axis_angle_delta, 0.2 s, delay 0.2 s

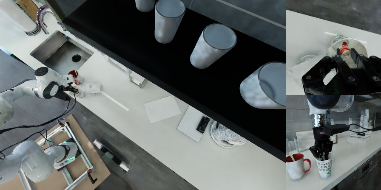R 345 330 94, -2 1 -100, -52 85 2, 31. Camera 593 -266 982, 19 23 -95, 78 -63 0

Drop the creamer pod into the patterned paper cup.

position: 0.1 0.0 -0.7; rotation: -0.37 -0.93 -0.08 1.0; gripper: 0.0
